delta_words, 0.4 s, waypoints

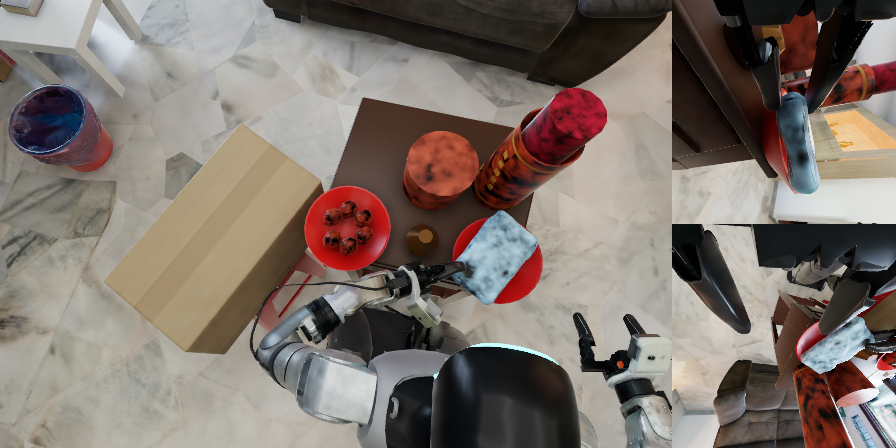R 439 727 31, 0 43 90, -100 -1 0, 78. L 217 804 130, 92 26 29, 25 -96 9, 27. Camera 1609, -1 96 26, 100 1 0

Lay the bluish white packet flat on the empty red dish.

R right 0 tipaway 0 open 1 L down 8 tipaway 0 close 27
